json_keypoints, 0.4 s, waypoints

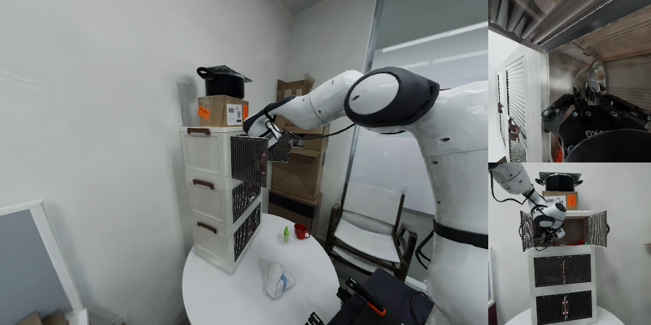R 777 121 600, 48 64 -61, 55 32 77, 24. Camera 71 404 831, 84 -48 -26, -50 -87 -2
{"arm": {"points": [720.0, 44.4, 672.7, 765.0, 113.7, 582.9, 789.5, 127.7, 616.8]}}

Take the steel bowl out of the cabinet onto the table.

{"arm": {"points": [717.7, 43.3, 677.3, 762.8, 112.3, 587.4, 787.2, 126.4, 621.3]}}
